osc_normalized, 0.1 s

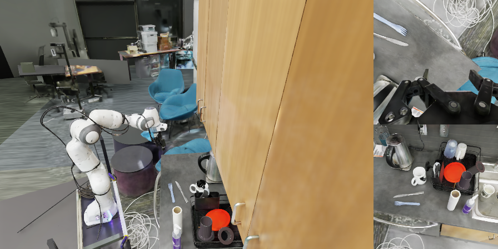R 465 152 214, 12 -12 -99, -24 96 -15, 82. Camera 81 -1112 1205, 37 77 -51, 90 -43 0

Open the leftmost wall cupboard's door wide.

[0.042, -0.053, 0.122, 0.023, -0.102, -0.025, -0.65]
